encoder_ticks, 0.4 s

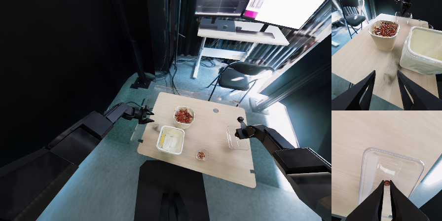R joints -9 34 10 -45 -27 24 46, 432 -473 62, 14 2 -99, 14 -99 0, 13. L joints 32 -22 -43 44 -15 -59 26, 532 128 151, 8 -82 -57, -99 -10 1, 50. Torso joints 20. Base. Camera 219 27 775, 51 1 -86, 0 -100 -2
1947,2439,2159,1540,1745,2322,2568,13,2410,1793,1559,2549,1882,1374,2339,50,20,0,0,2048

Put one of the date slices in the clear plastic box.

1920,2428,2177,1607,1763,2332,2525,12,2410,1793,1559,2549,1882,1374,2339,51,20,0,0,2048
